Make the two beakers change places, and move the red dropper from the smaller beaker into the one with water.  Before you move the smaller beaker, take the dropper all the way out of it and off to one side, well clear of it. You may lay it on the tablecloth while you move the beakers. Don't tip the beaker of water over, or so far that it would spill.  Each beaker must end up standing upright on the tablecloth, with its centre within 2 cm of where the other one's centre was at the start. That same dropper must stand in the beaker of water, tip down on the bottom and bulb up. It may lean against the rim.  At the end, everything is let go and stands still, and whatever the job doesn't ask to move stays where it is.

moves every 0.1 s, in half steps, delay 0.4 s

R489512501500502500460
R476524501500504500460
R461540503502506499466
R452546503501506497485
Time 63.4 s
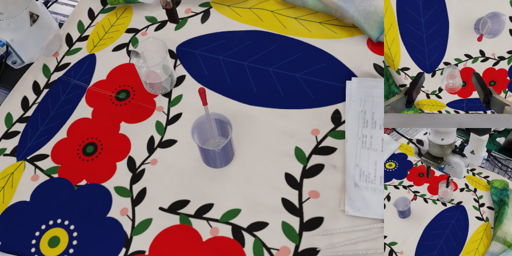C557 R475631395502600502455502411081e371530445

R457542505501506497495
R457542505501506497500
R455544506504508498500
R450550504503508496500
R450550504503506496500
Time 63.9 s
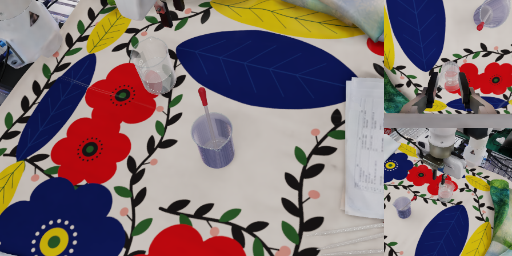C557 R465641396502600503450503413033e368530446

R450548504501506497500
R454546504501508497500
R474528502
R477522503502504499500
R478520501
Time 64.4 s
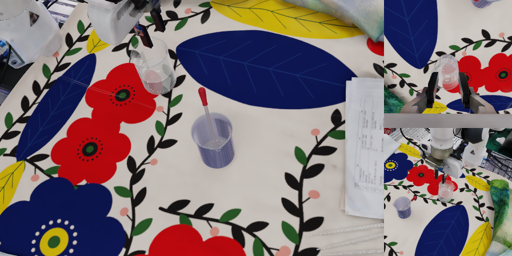C557 R453653397503600505445506417033e365530447

R471526502502504499500
R480522501
R485516501
R488510499
R490508498499502498500
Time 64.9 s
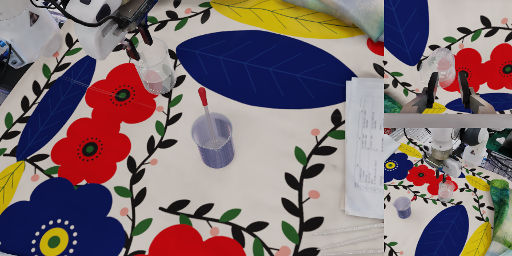C557 R446661398504600506441507419033e364530447

R491508500
R489510501502502499500
R489510501
R491508500
R496506500
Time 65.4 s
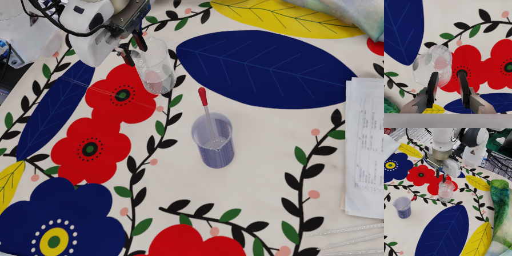C557 R443664398504600506441507420033e364530447

hold
hold
hold
R500514500
R500528500
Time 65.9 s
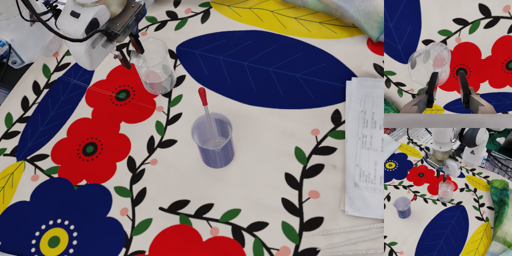C557 R441666399504600507440508420033e365530446

R501544502
R502546504
R502538504
R501530502
R501520502
R501516502
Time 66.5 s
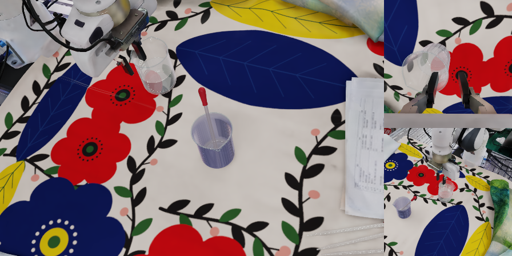C557 R441674399504600507440508420033e370530443

R501508502499502498467
R501502502499502498467
R499500503500500500483
hold
hold
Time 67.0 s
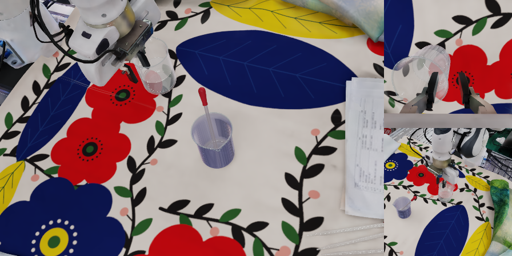C557 R441678399505600507440508421012e375531440

hold
R499480503
R499462503
R502450499
R501454497
R501478497
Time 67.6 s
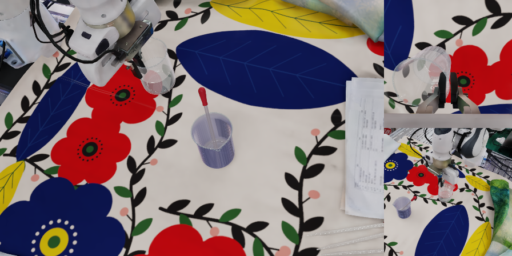C557 R441678399504600507440508421005e374531441

R503492496
R503498496
R503498496
R505498497
R505498497
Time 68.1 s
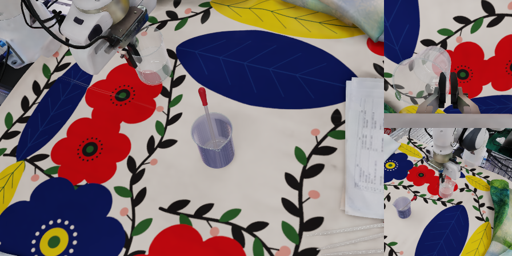C557 R441670400504600507440508421005e367530445

R504498498
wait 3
R513498495
R526496493
R552496486
R564496484
R544496490
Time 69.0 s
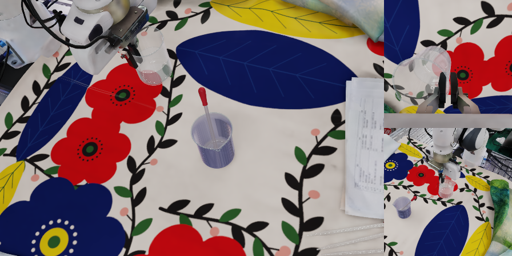C557 R442670399505600507440508421005e369530444

R542498489
R551498489
R570498483
R569502484
R561502483
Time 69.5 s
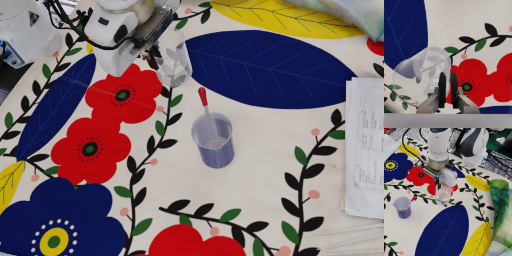C557 R455669395505600506440508421005e379532439

R558502485
R535504493
R520512496
R516518496
R524522494
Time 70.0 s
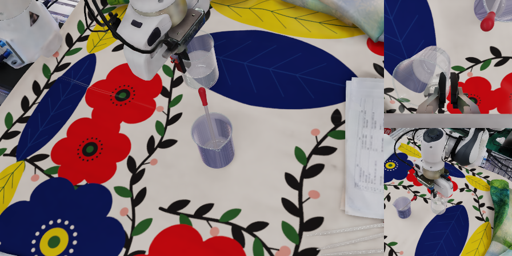C557 R471669391505600506440508421005e387535435

R519516497
R509512500
R503510501
R503516501
R503516501
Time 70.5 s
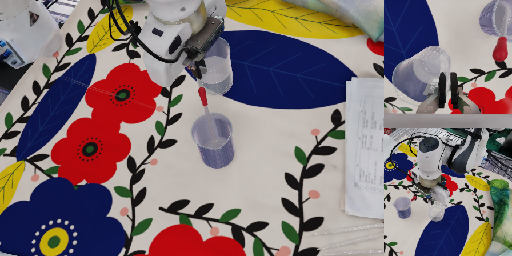C557 R476674389504600507440508421005e394538432

R503508501
R500508500
R500510500
R500510500
R502504499500500500528
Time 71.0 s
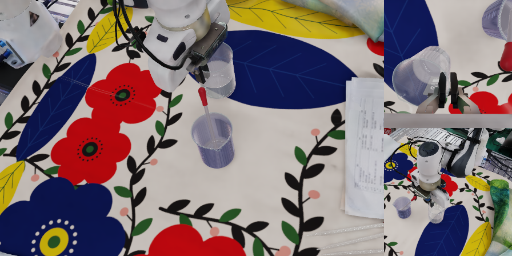C557 R476677389504600507440508421005e397540431

R501502502500500500528
R499502503500500500519
R496504502
R496502502
hold
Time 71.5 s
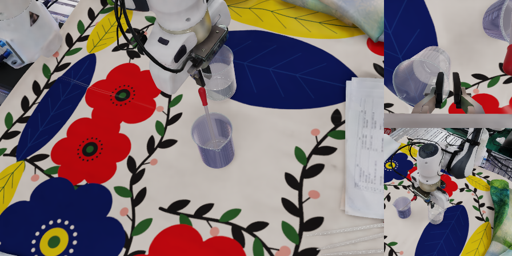C557 R476678389505600506440508421029e397540431

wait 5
R499480498
R498460496
R495432491490502507500
R495422487481504515500
R500430475471506522500
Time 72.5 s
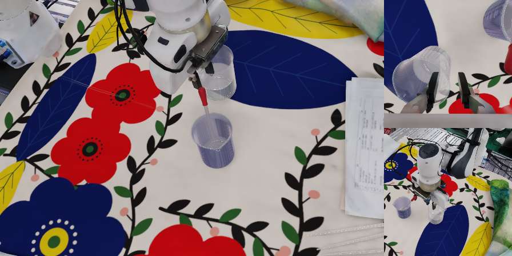C557 R476678389505600506440508421032e396539432

R503444460470508525500
R507468449473508521500
R509482457479504516500
R507492467484502513500
R506492472487504509500
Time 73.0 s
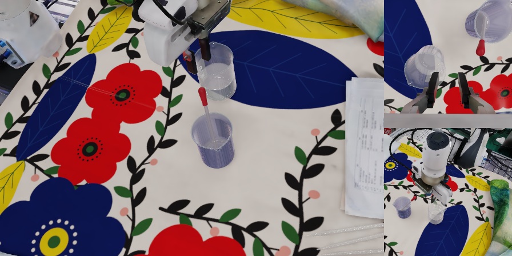C557 R476660384492599489437487424032e391536436

R505492479492504506500
R502496483494502506500
R502498483494502506500
R504496482492502506500
R503496485494502506500
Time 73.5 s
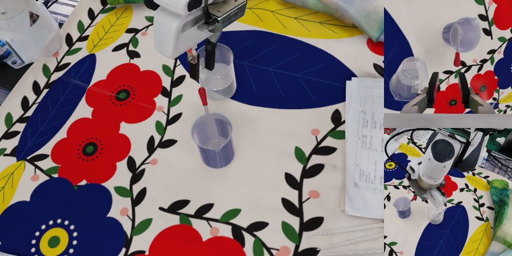C557 R478657376482595476437470429032e395538435

R504496482493502504500
R503498485495500503500
R502500492
hold
hold
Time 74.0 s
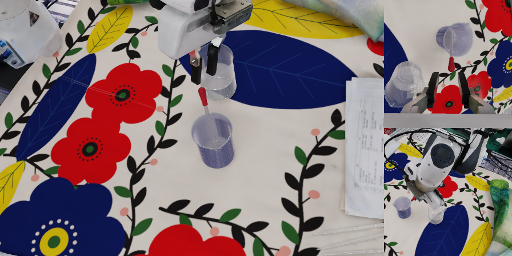C557 R479656372479593472437465431032e397539435

hold
hold
hold
hold
hold
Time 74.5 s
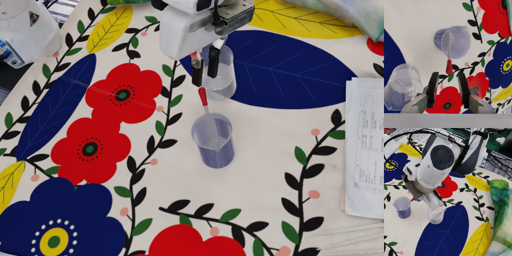C557 R479656372478593471437464431032e399540434

hold
R494518494
R492534489498502501500
R492544484
R494540485
R494526489
R494520492
R498510496500500500478
R500504500500500500478
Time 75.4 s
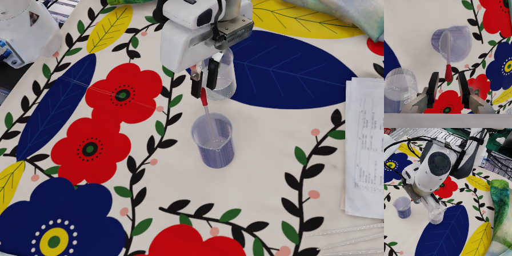C557 R477664369477593470437462432032e401541433

R502498499500500500489
hold
hold
hold
R498488505
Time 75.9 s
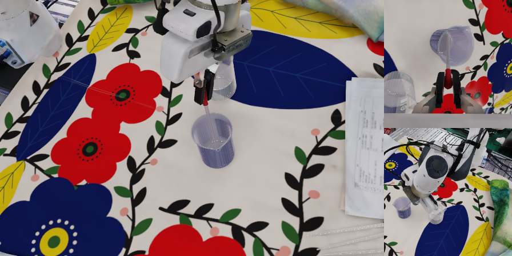C557 R476666368477593470437462432012e402542432

R498474510
R497446520
R496428527
R495416532
R493412533
R494422531
R495428525
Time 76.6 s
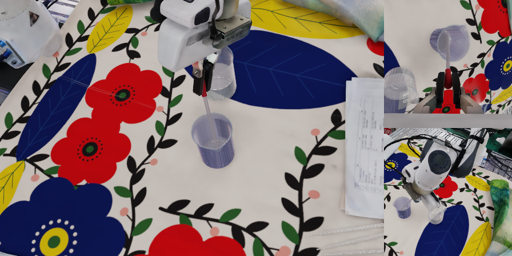C557 R477654372477592470437462432011e396539435

R498452517
R498468513
R498490505
hold
hold
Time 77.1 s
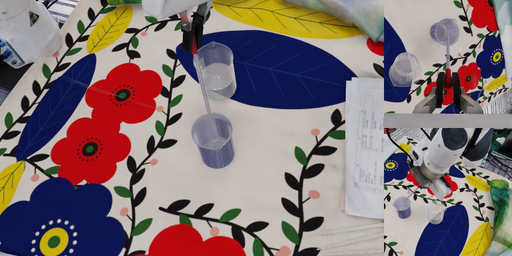C557 R476636378477593470437462432011e388534439

hold
R501498520
R502494538
R502490563502500499500
R502488572504500500500
R502490567
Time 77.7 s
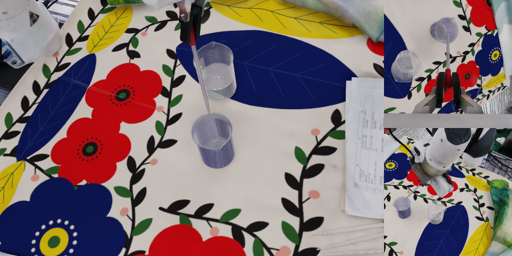C557 R476636379477593470437462432011e386534440

R503492566
R503494569503500501500
R503494573
R502496542
R503520535503500501500
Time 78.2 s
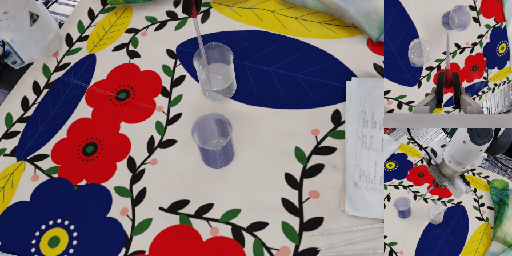C557 R477633396477593472437464431011e383533443

R503542539504500500500
R505536536
R503542514
R501554493
R504578491
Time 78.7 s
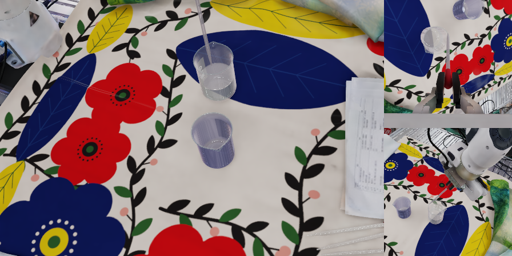C557 R478638411476594475438465429011e384533445

R505550497
R503532494
R500528491
R500546491
R502542492
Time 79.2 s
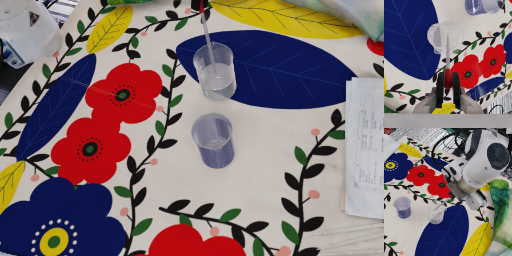C557 R479651411476594475438466429011e390535444

R503524494
R502516495
R503518496
R503518496
R503514496
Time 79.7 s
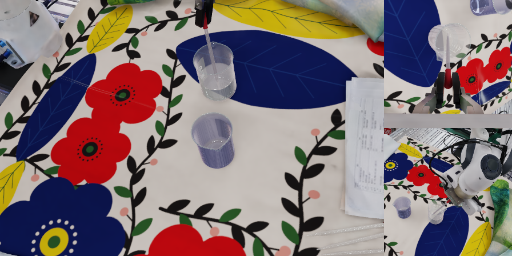C557 R479659409476594475438466430011e394536443

R500512496
R500514496
R501514497
R501506497500500500521
R502500499500500500521
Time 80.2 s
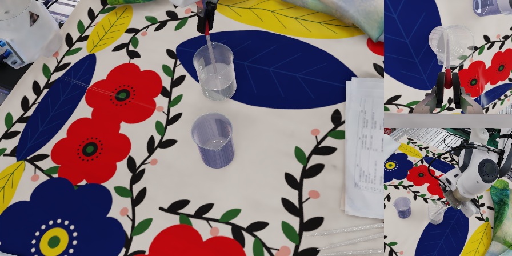C557 R479662409476594475438466430011e396537442

R502498499500500500511
hold
hold
hold
hold
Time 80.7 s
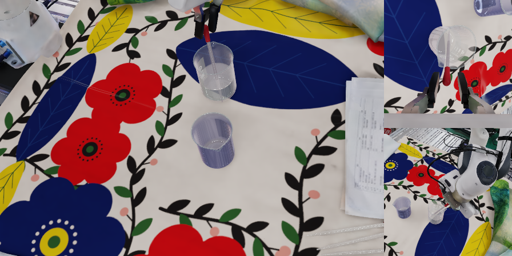C557 R479664408476594475438466430031e397538442

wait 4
R505484504
R508468507
R512454498503498496500
R512454484504494495500
R507484453507492496500
R502510436507490496500
R502520444504492495500
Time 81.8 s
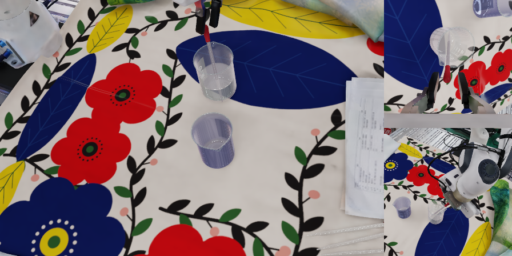C557 R481659409477594476438466429032e396537442

R505518450503492494500
R504516448504490495500
R504524430508490494500
R503518455504494495500
R505514463504494495500
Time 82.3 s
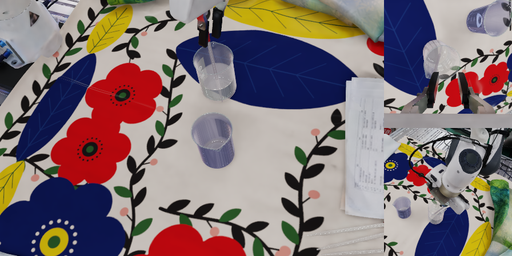C557 R482659395483596479444473422032e395538439

R504514457504490495500
R503522428506490494500
R502518452504494495500
R507510474504494498500
R505506475503494496500
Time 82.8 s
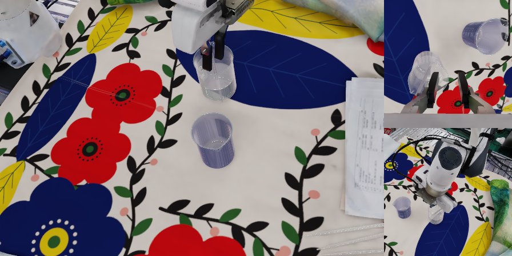C557 R483662383487598482448478417032e398539435

R502512461503496496500
R502514465503496496500
R506508481
R504502486502498499500
R501504484
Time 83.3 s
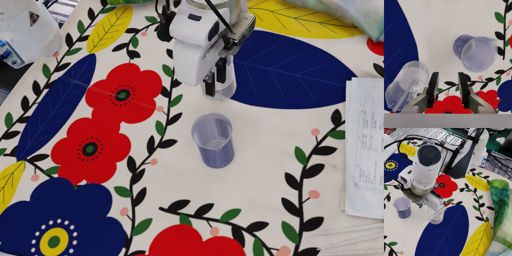C557 R483667370491599485452483414032e401542430

R500506487502498499500
R501506486
R502504487501498497500
R501504486
R502504492
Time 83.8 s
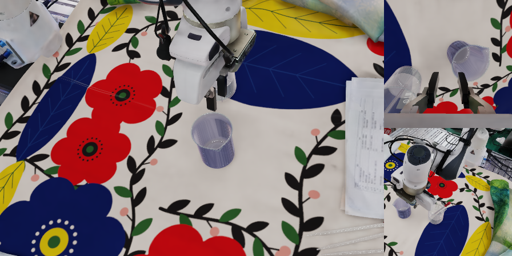C557 R483668366492599487454484413032e402544427

hold
hold
hold
hold
hold
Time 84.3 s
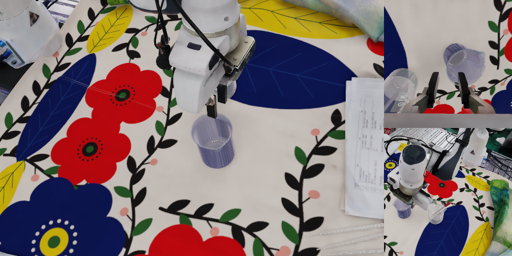C557 R483669364493599487454485412032e403544426

R499512498
R498526496
R499540494
R498544492
R498536492
R501528493
R502518495
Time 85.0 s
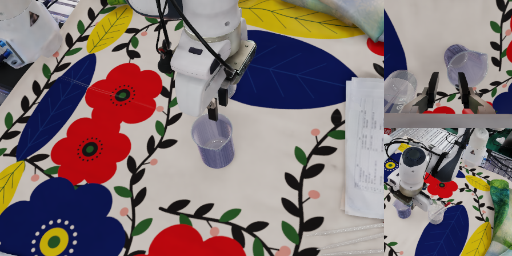C557 R483675364493599487454485412032e405546425

R500512496
R500506496500500500468
R501500497500498500468
R502500499500498500483
R500500500500500500495
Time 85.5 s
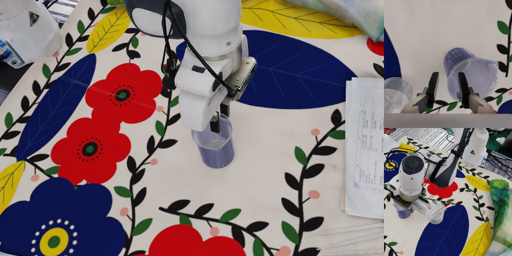C557 R483681363493599487454485412032e408549423

R500500500500500500495
R500500500500500500495
R500482500
R500462500
R498450501
R496454502
R498480501
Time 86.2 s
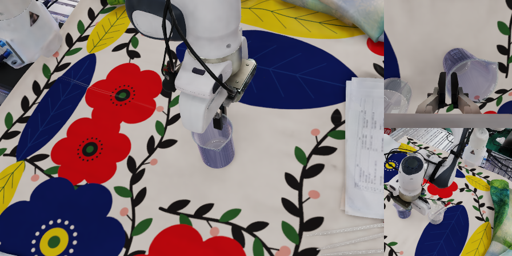C557 R483679362493599487455485412006e407548423

R498496501
hold
hold
hold
hold
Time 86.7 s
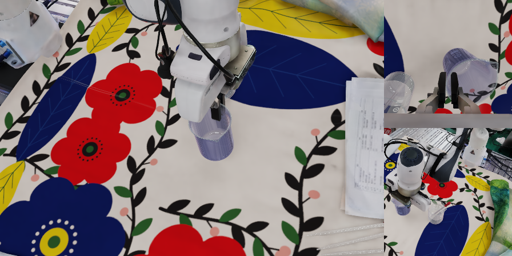C557 R483672362493599487455485412006e404545425

R489498513
R477498526
R460494544
R453492552
R456494546
R461496546
R460498548
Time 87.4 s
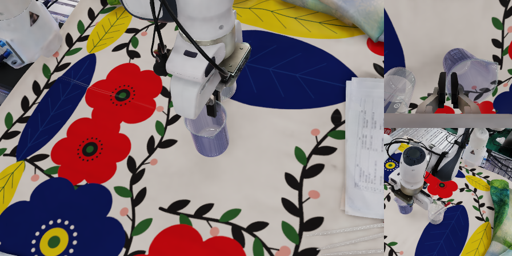C557 R479672367493599488455486412006e401543427

R455498560
R468496542
R471498540
R469500548
R460500566
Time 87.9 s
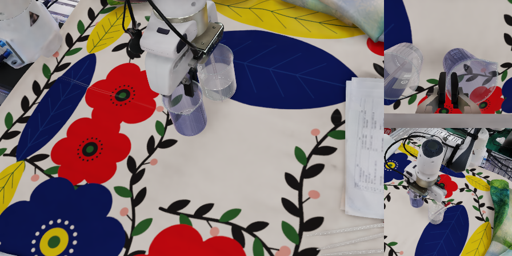C557 R468671381493599488455486412006e392537433

R472496546
R477498542
R477502551
R469504573
R477500551
